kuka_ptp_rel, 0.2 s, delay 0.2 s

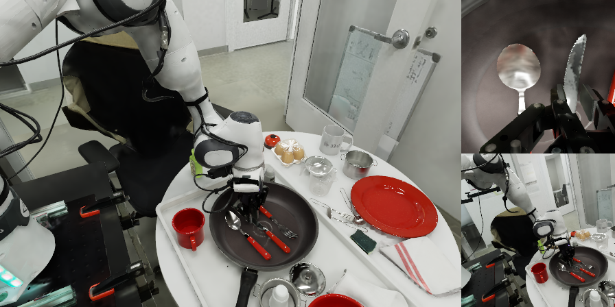R joints 31 68 -20 -106 46 167 57, 546 13 27, 3 -15 -99, 98 18 0, 23. Camera 213 -458 751, 37 68 -64, 88 -48 0

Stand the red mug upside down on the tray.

PTP_REL {A1 0.24, A2 -3.98, A3 -0.36, A4 -3.51, A5 0.14, A6 -0.17, A7 -0.99}
GRIP(33.7)
